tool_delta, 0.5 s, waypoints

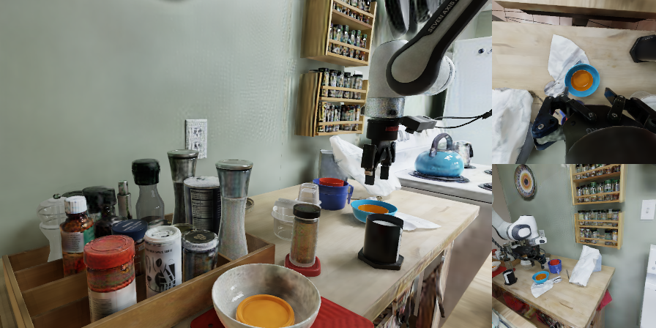R 352 183 761, 1 100 0, -72 0 -69, 88. Camera 292, 1 19 98, 100 -3 0

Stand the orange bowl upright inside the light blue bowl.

R497498500500499500500
